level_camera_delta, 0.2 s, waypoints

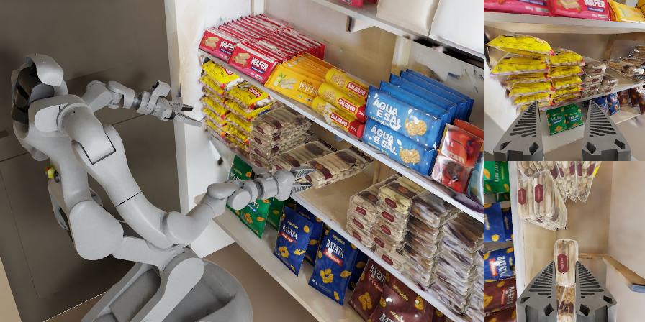R 239 1164 1601, 79 22 57, 17 -98 13, 49. L -185 1119 1947, 84 45 30, 33 0 -94, 119. Base. Camera 1308, 0 56 83, 100 0 0

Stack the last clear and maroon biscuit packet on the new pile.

R484480525500499499494 L500500500500500500500
